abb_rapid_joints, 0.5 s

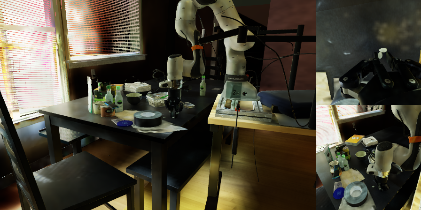R joints 23 31 1 -149 -46 179 1, 321 215 14, 0 0 -100, -94 33 0, 25. Camera 9 1421 427, 31 -91 -27, -95 -32 0
MoveAbsJ [23.3,30.8,0.7,-148.8,-46.3,179.1,0.8], vmax, fine, tool0;
g_MoveTo 25.0;

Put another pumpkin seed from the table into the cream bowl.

MoveAbsJ [23.7,31.7,0.6,-147.5,-46.3,178.9,1.1], vmax, fine, tool0;
g_MoveTo 24.3;
